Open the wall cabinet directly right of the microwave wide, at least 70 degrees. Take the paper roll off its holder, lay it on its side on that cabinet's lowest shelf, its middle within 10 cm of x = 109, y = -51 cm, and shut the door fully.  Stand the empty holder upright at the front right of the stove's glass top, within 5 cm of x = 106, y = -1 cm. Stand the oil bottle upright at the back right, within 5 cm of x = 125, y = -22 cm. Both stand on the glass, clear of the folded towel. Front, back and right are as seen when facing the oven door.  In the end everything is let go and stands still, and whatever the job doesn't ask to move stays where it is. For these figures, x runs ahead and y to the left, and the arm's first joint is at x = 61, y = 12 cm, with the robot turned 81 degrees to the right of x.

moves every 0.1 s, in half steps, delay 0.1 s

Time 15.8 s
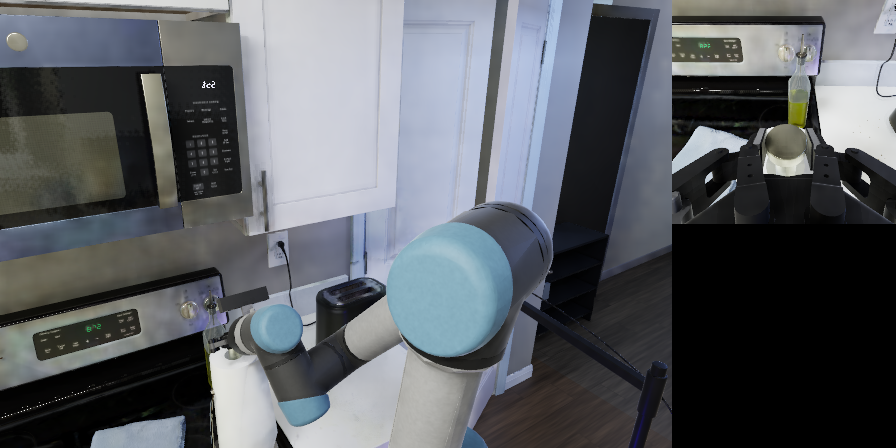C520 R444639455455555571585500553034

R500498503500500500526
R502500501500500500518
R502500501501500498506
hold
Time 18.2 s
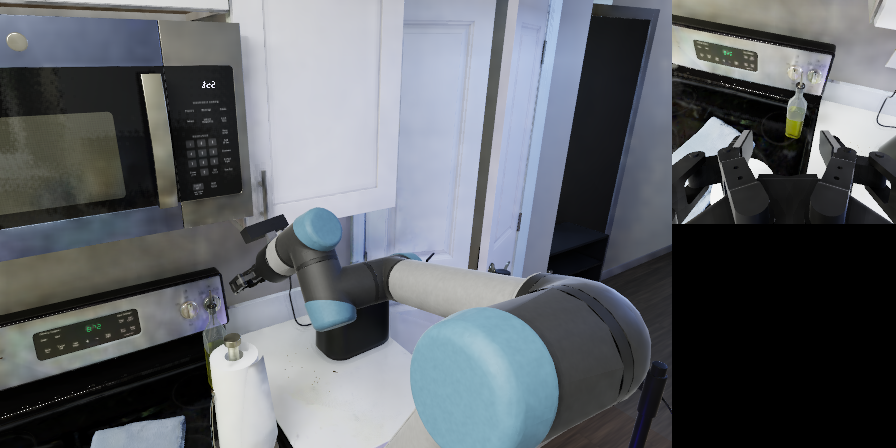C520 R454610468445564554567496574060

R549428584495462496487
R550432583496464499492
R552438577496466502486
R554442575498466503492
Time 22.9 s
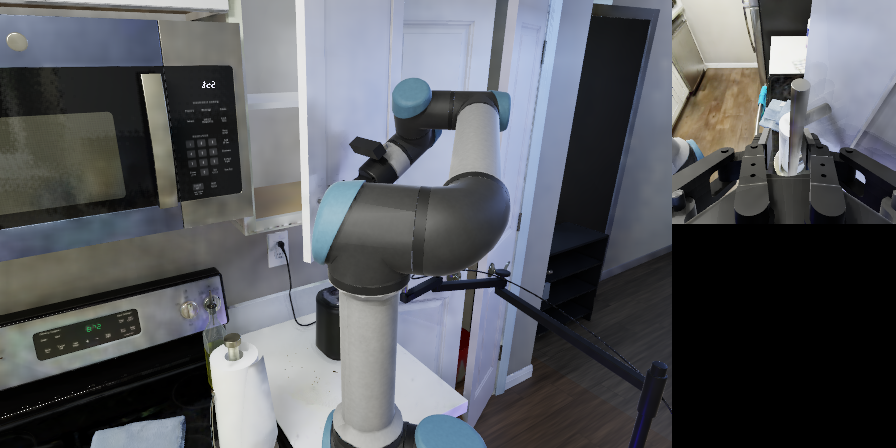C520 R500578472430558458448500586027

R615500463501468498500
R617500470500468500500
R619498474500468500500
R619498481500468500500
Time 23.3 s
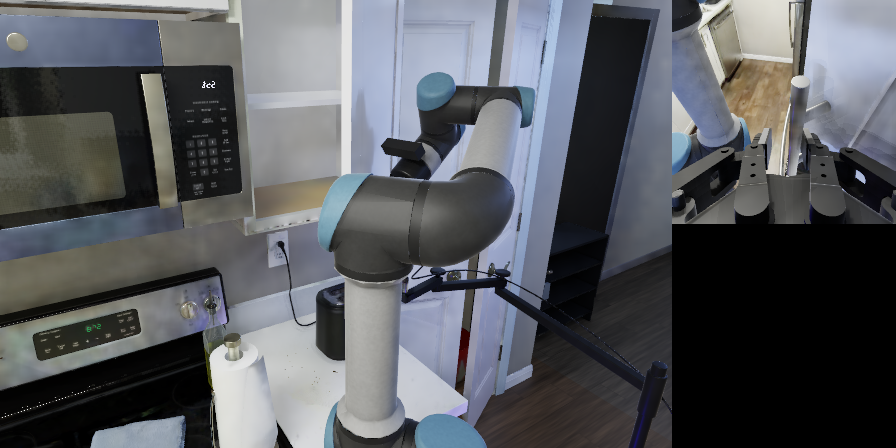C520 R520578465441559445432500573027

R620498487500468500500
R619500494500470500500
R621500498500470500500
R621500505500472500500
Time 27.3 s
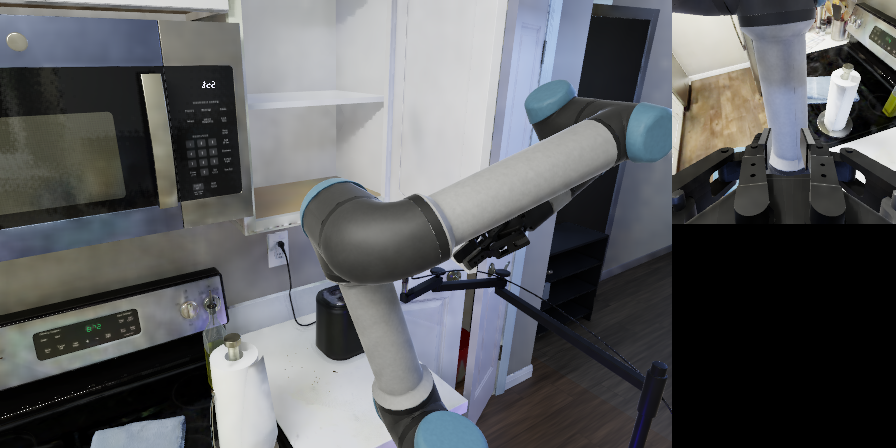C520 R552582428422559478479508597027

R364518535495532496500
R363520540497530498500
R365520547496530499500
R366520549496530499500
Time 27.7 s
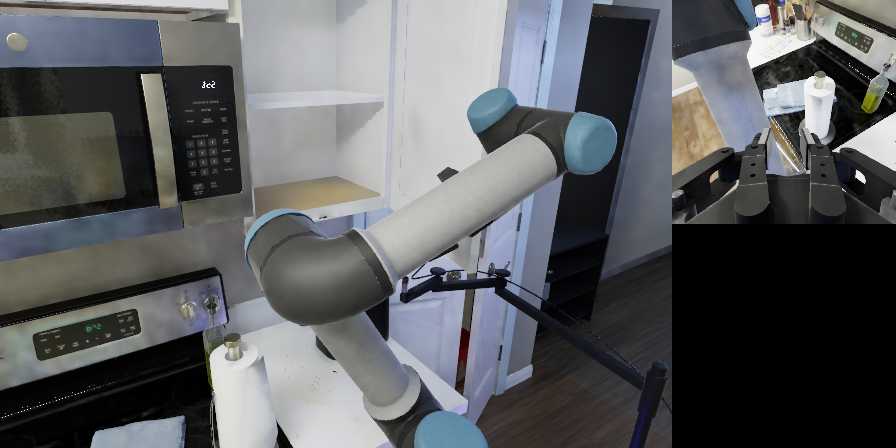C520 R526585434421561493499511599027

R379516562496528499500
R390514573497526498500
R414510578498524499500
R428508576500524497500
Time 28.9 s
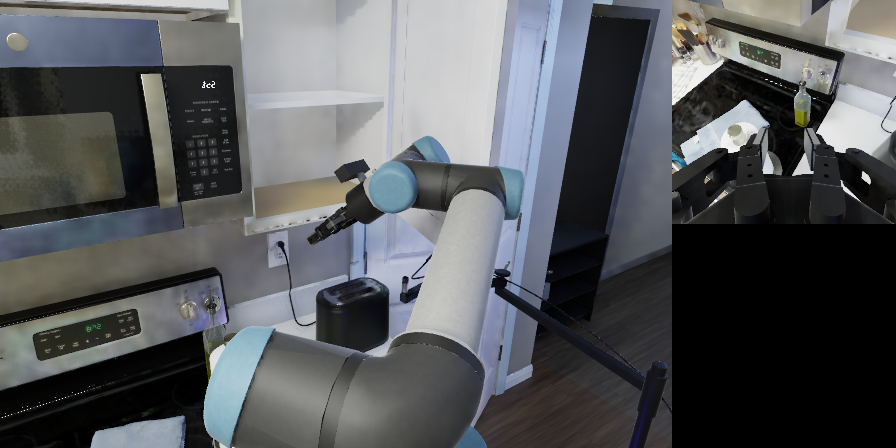C520 R489586469430563533548506588035

R472490527509526502516
R473492522510526503508
R476494519514528505516
R477492518512528507508
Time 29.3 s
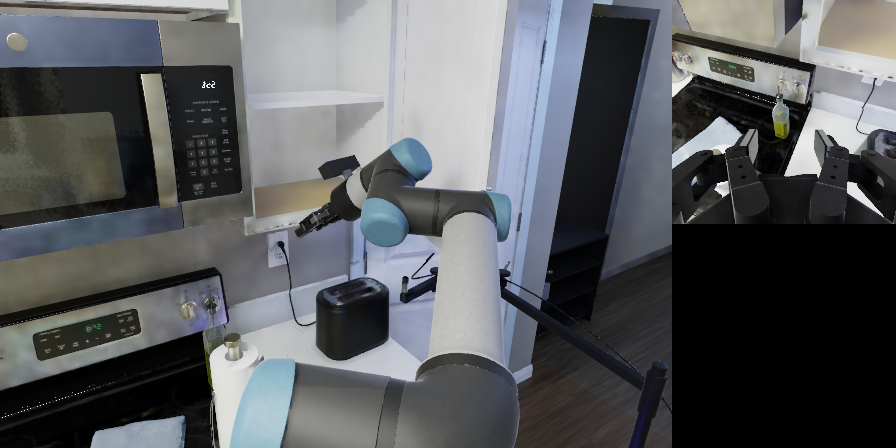C520 R484584474437560549562501578052

R479492514514528508516
R478492513514528511508
R480496513518530513517
R480498513518532516508
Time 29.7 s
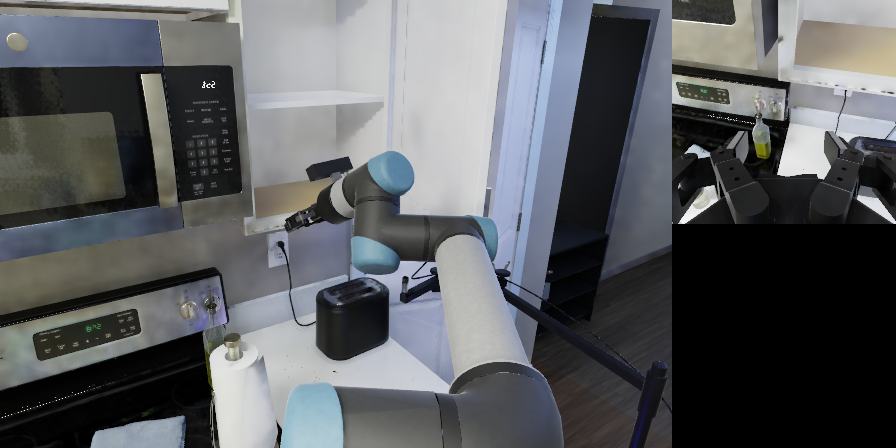C520 R481582477445551566576497565069

R484498511518532519516
R484500511520532520508
R491502506512520514509
R493506502505508506500
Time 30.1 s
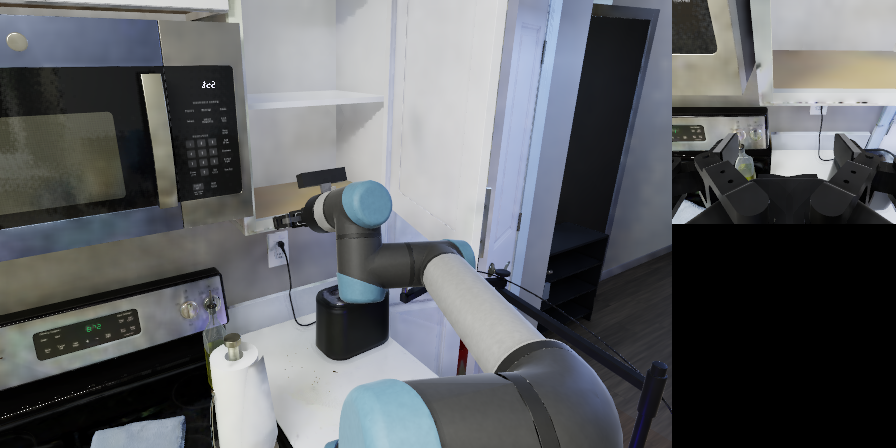C520 R479580480455536582588499548085

R498506499
R496506499
R497504498
R496504499
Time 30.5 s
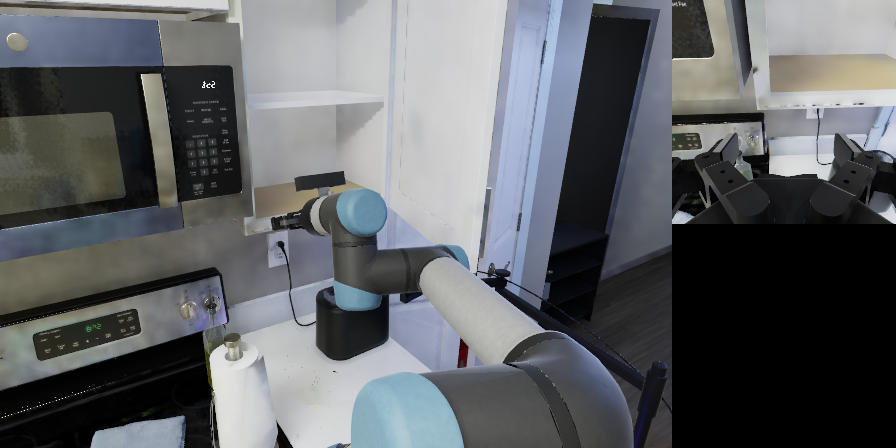C520 R478581480456534583588500547085

hold
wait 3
R486522492504500501500
R470544483508498503500
R453570472512498504500
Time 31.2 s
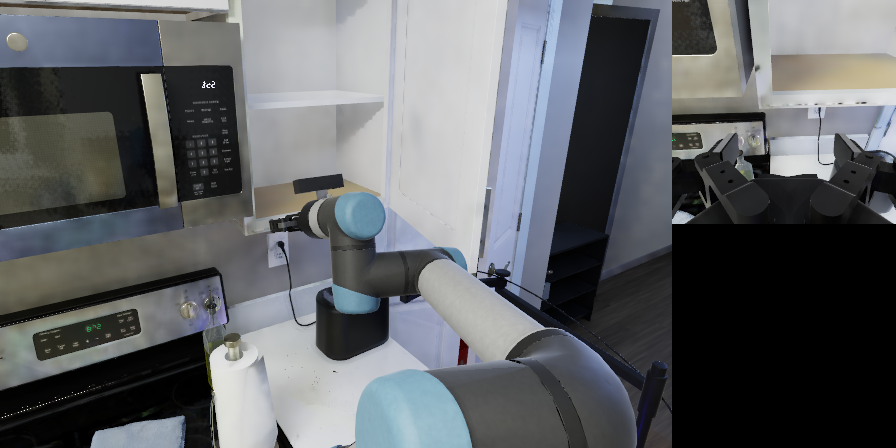C520 R476583479456532584588500547085

R448578466514498505500
R446584459515498506500
R447584458514496505500
R450582453514496505500
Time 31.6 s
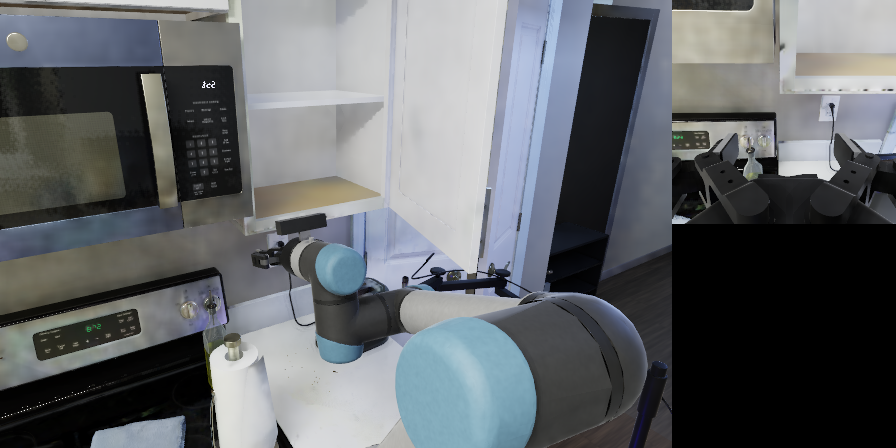C520 R467597473453523585588499548085

R453582452512496504500
R458580449511498506500
R461580448511496506500
R468578443511496506500
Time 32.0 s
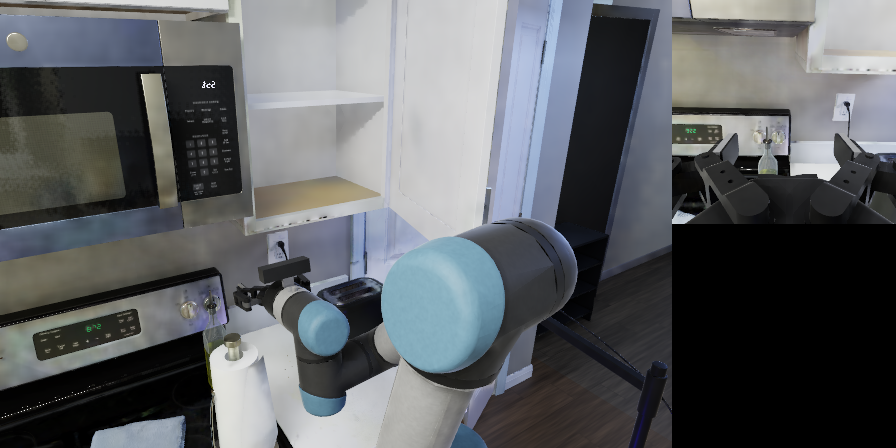C520 R459612464451515586587497550085

R472580441511496506500
R478580436509496504500
R484582435506496505500
R490584437506494505500
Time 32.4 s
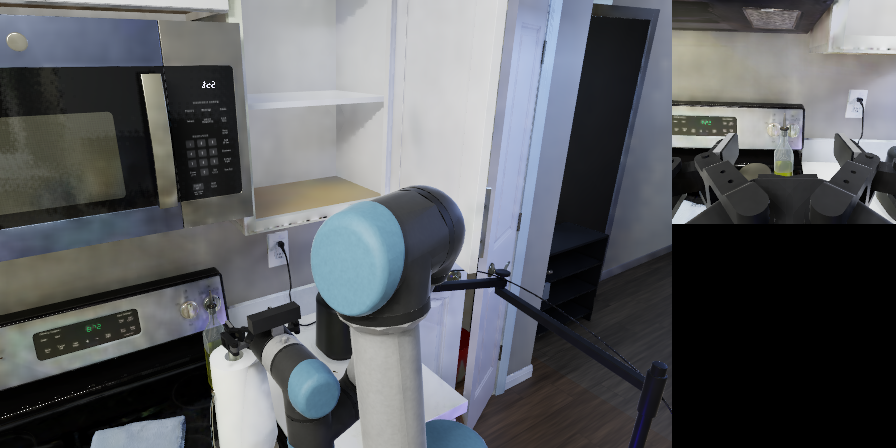C520 R454626452448507585585497552085

R494588441506494505500
R498598459506496505500
R500604473504498505500
R496596495504500505500
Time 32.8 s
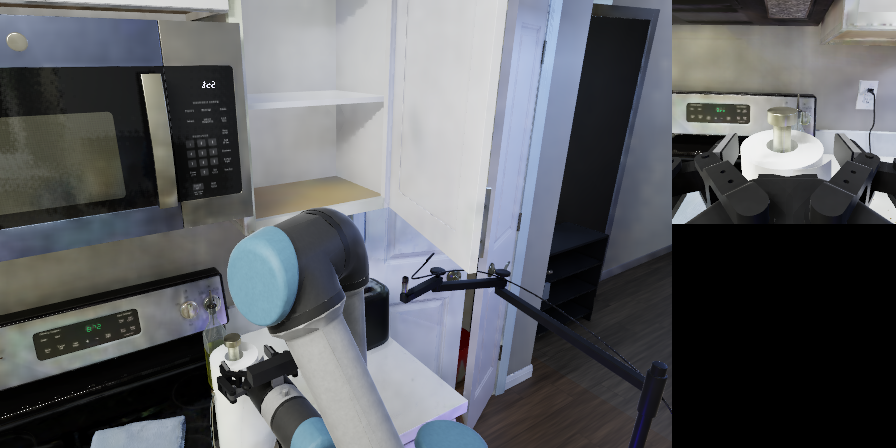C520 R453643443445502584584498555085

R492580504
R490558513
R492546511
R496524509
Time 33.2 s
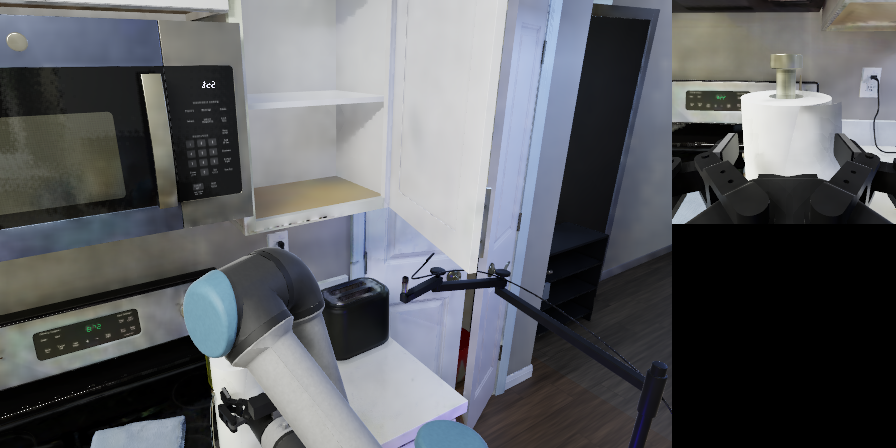C520 R452657443445500584584499555085

R498510506
hold
hold
hold
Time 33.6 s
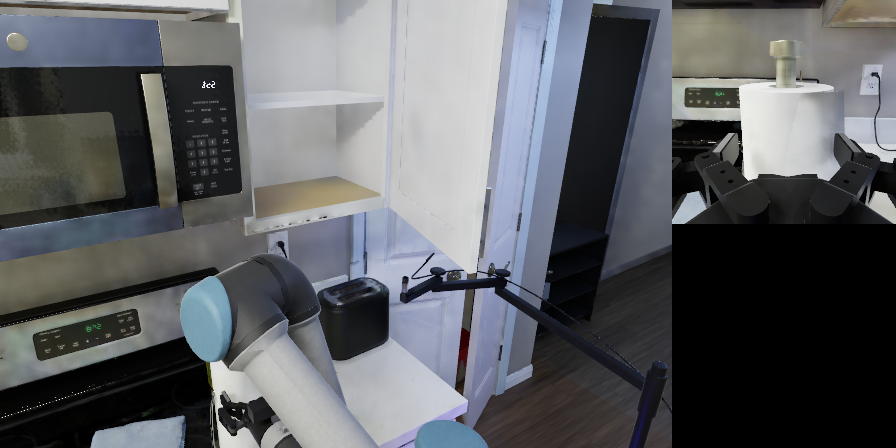C520 R451659444445500584584499555085

R494500511
R488500519
R486500522
R487498520
R490498513
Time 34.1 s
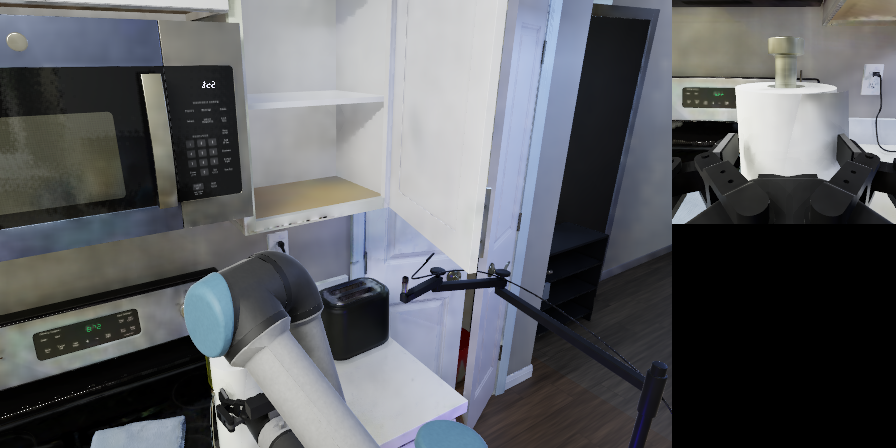C520 R450659447445500584584499555085

R495498506
R499498502500500503460
R500498500500500503460
R499498502502500501460
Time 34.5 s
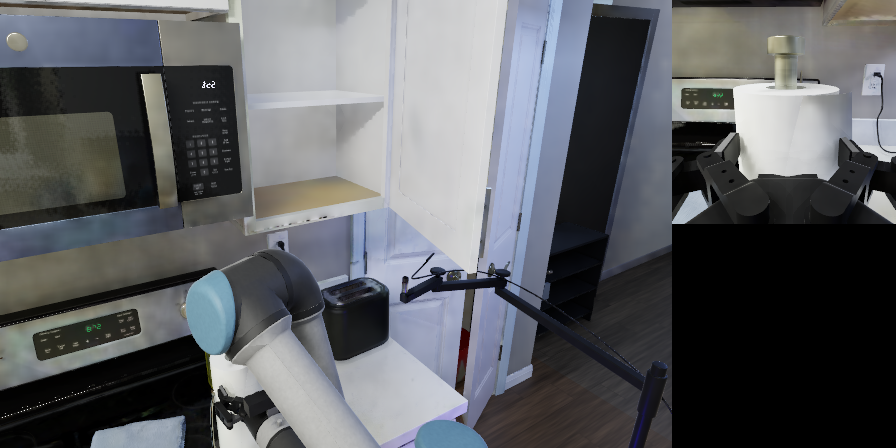C520 R449659448445499584584499555075

R499500502500500500460
R500500500500500500460
R500500500500500500460
R500500500500500500460
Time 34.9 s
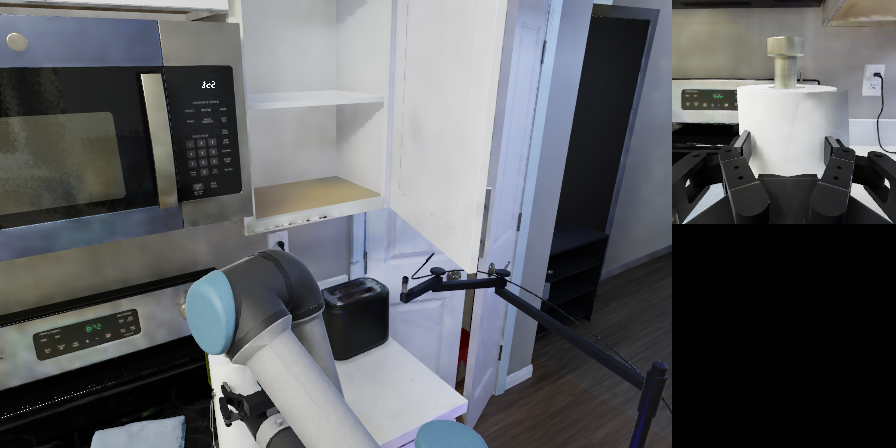C520 R449659448445499584584500555059

R500500500500500500460
hold
hold
hold
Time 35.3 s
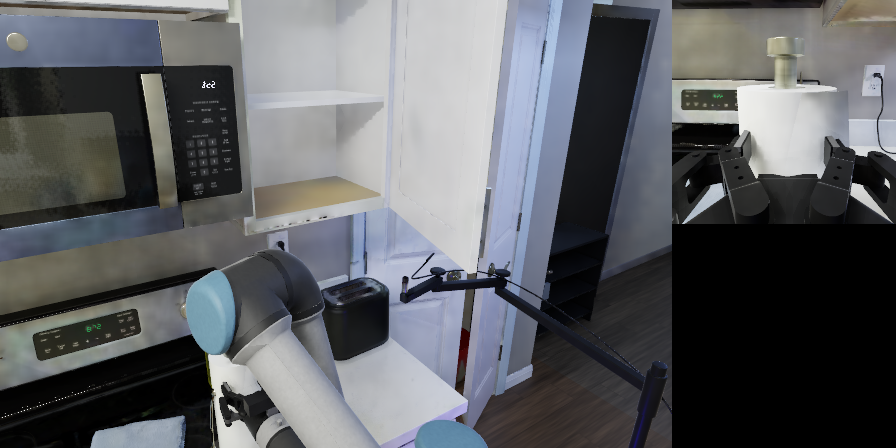C520 R449659448445499584584499555059

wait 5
R505498494502500501490
R508496486505500504490
R509488484505500504490
R507482488
R502468494
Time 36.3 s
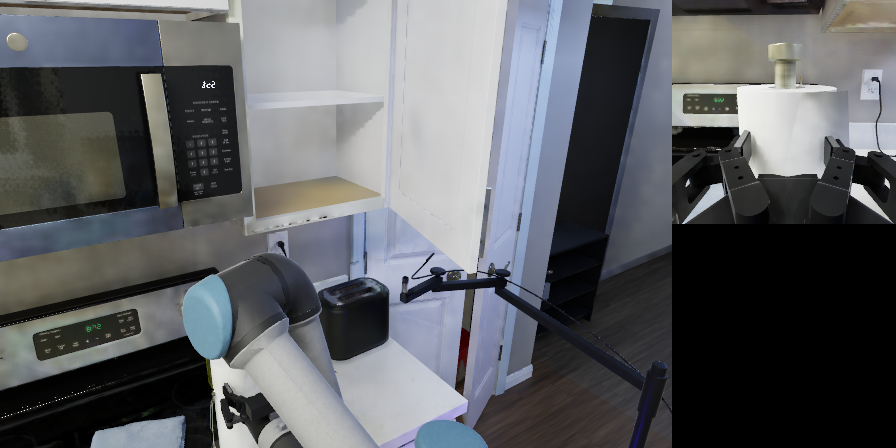C520 R450658446445496584584500555059

R501460496
R500450497
R501446498
R500464497
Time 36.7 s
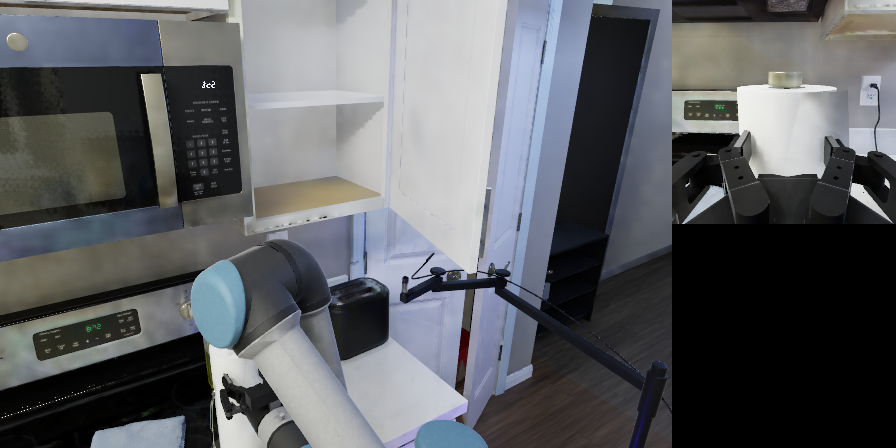C520 R450651445445496584584500555059

R501484498
hold
hold
hold
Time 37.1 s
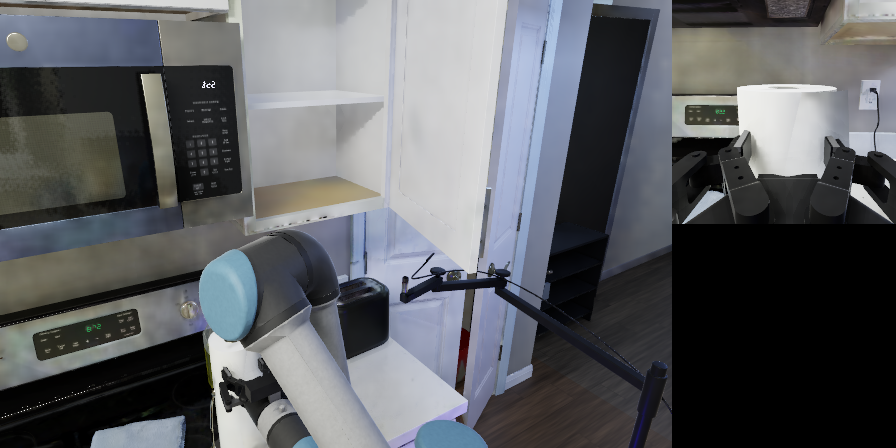C520 R450648445445496584584500555059

hold
R498468499
R498440499
R500402497
R501390498
R502376497
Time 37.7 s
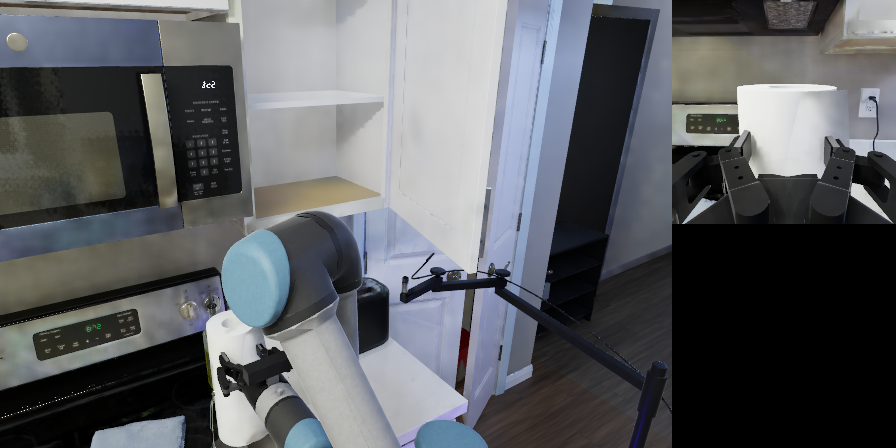C520 R450636445445497584584499555059

R502378497
R501376498
R500376497
R500374497
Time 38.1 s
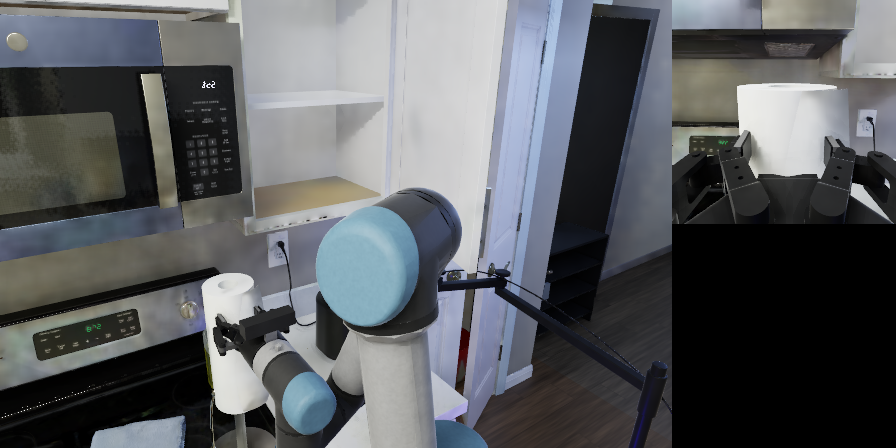C520 R450614445445497584584499555059

R500376497
R501374498
R501374498
R501376498
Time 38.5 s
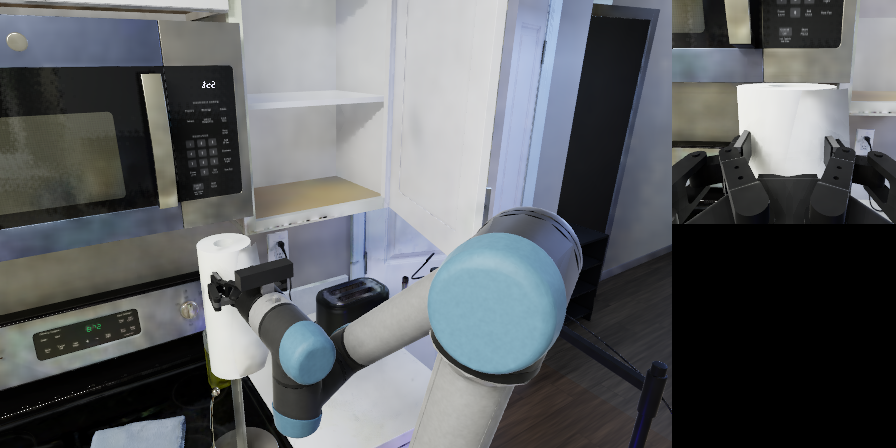C520 R450592445445497584584499555059

R500378497
R506398505504502498490
R512416511505502494490
R530446533506506482490
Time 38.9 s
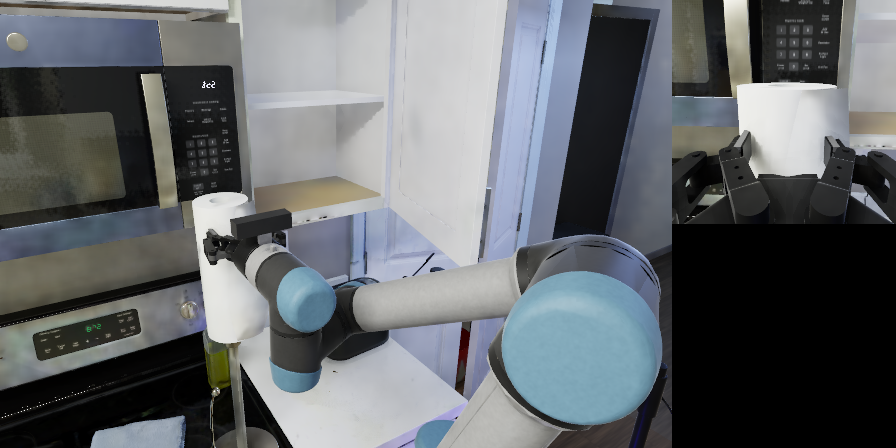C520 R451572445446496584584498554059

R544458548508510473490
R564472568509514462490
R574474575511514456490
R583478582512516451490
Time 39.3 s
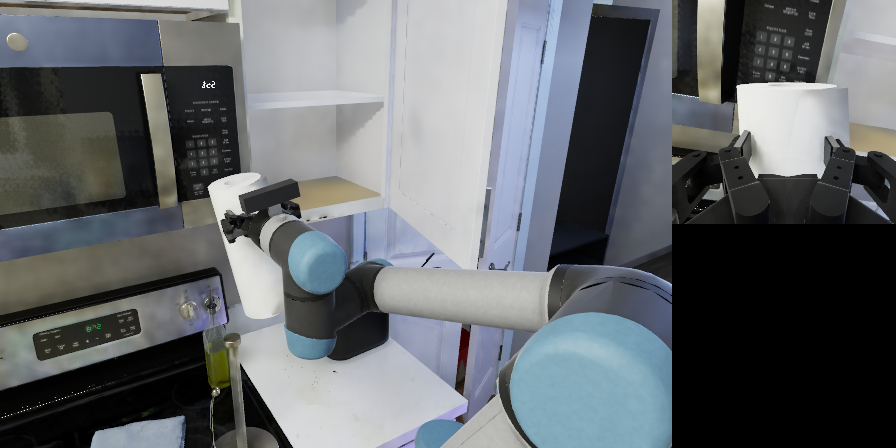C520 R459565455451503587585479548059

R585480584510516450490
R581480588508514449490
R580480590507512448490
R562480601506506449490
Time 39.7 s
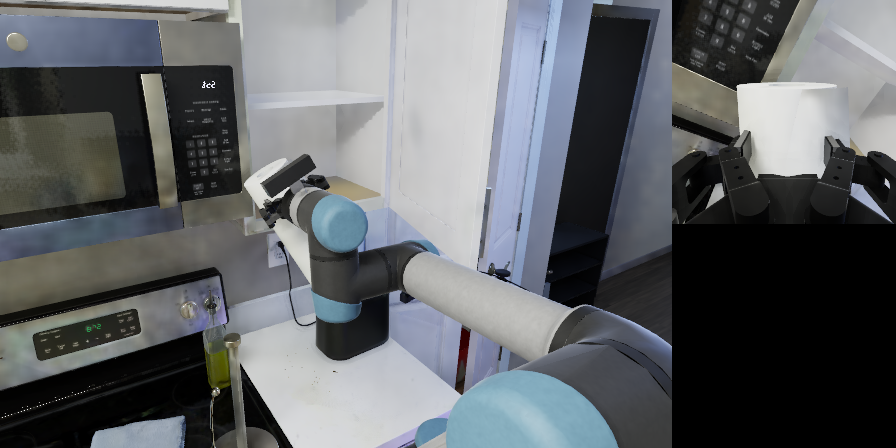C520 R475562470462512592577450539059

R546482609504500451490
R520482617503492452490
R506484619500488453490
R492488621499484454490
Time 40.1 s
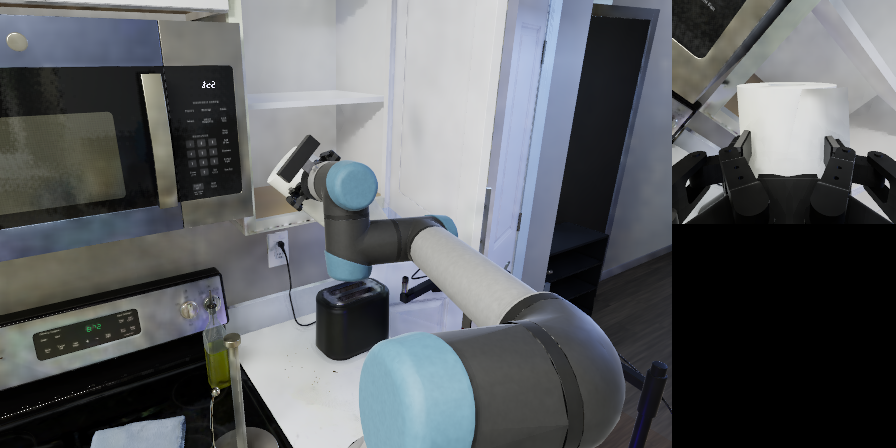C520 R482560490466521592557427538059

R491490623501482456490
R485492621502480457490
R483494620501478458490
R470500617500476460490
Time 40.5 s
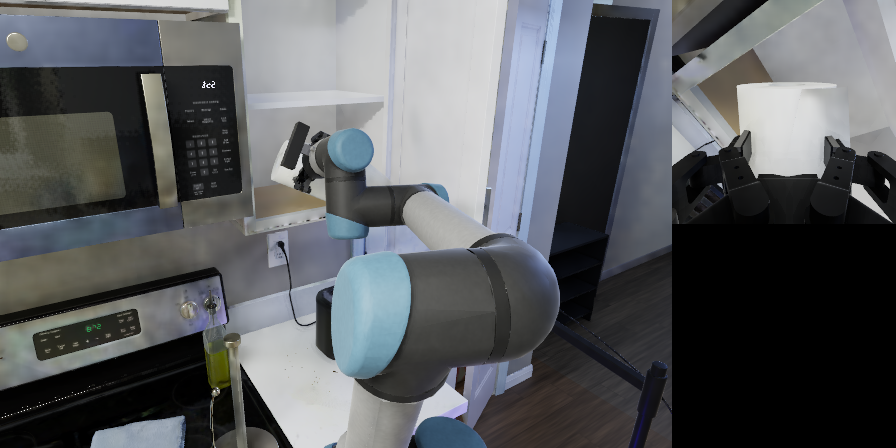C520 R479558512463531587529414543059

R464504615500476460490
R451516608499474462490
R445526604498474463490
R443542597497474468490
